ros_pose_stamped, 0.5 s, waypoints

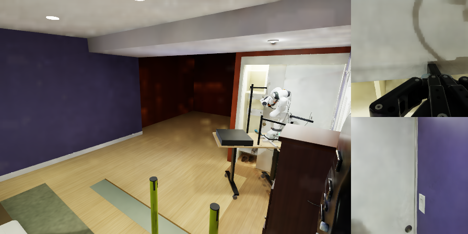R 579 -25 476, 90 -41 -12, -11 5 -99, 0. Camera -2634 1396 1067, 96 5 -26, 5 -100 0
pose: {position: {x: 0.5788, y: -0.0249, z: 0.4756}, orientation: {x: -0.404, y: 0.631, z: -0.557, w: 0.358}}
gripper: {position: 0.0001}

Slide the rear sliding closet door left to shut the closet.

pose: {position: {x: 0.6310, y: -0.0209, z: 0.4758}, orientation: {x: -0.394, y: 0.644, z: -0.560, w: 0.340}}
gripper: {position: 0.0000}
